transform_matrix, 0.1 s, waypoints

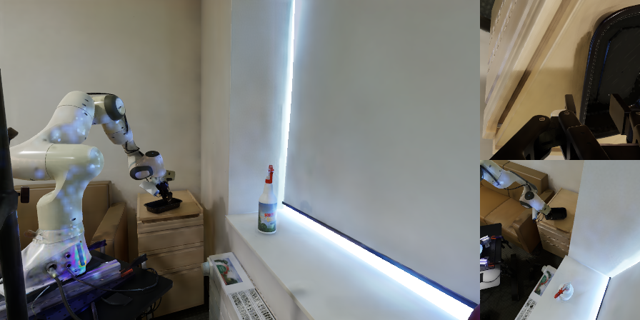R 669 209 74, 44 15 -89, 17 96 24, 40. Camera -383 -814 522, 89 44 -13, 45 -89 2
matrix: -0.883 0.166 0.440 0.669 0.253 0.956 0.147 0.209 -0.396 0.241 -0.886 0.074; gripper: 0.040

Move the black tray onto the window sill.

matrix: -0.877 0.160 0.452 0.697 0.248 0.958 0.142 0.212 -0.410 0.237 -0.881 0.040; gripper: 0.041
